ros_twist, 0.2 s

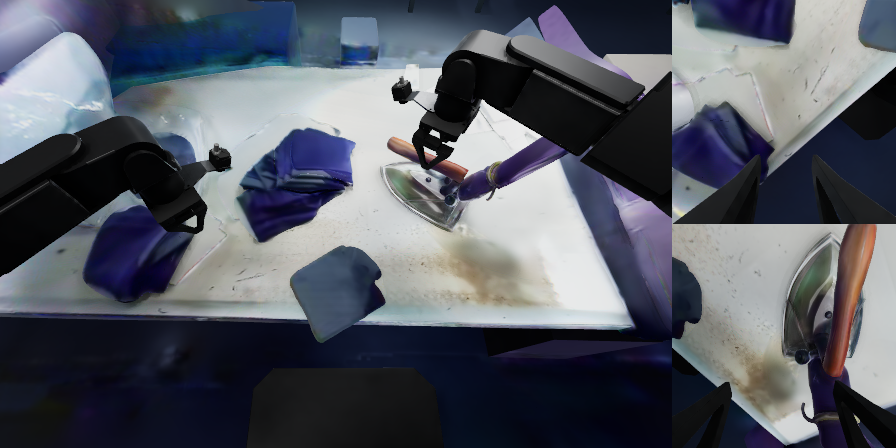R 617 -162 221, 0 -1 -100, 83 -56 0, 79. L 482 275 194, 0 0 -100, -77 -64 0, 39. Base. Camera 218 25 636, 50 0 -87, 0 -100 0

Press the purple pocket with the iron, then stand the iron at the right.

right_twist: {linear: {x: 0.000, y: 0.000, z: 0.000}, angular: {x: 0.00, y: 0.00, z: 0.00}}
right_gripper: {position: 0.080}
left_twist: {linear: {x: 0.000, y: 0.000, z: 0.000}, angular: {x: 0.00, y: 0.00, z: 0.00}}
left_gripper: {position: 0.040}
cmd_vel: {linear: {x: 0.047, y: -0.010}, angular: {z: 0.00}}
